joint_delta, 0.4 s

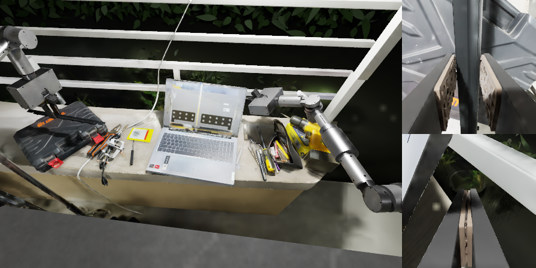R joints 139 -97 -74 -37 68 54 -78, 785 -107 119, 46 75 -48, 85 -53 0, 0. L joints 55 65 -92 -66 -44 108 90, 564 666 163, -12 1 -99, -99 11 12, 19. Torso joints 28. Base. Head 7 51. Camera 85 9 722, 62 7 -78, 12 -99 0

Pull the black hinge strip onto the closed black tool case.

L423476540687506486595495 B500500500 E500500
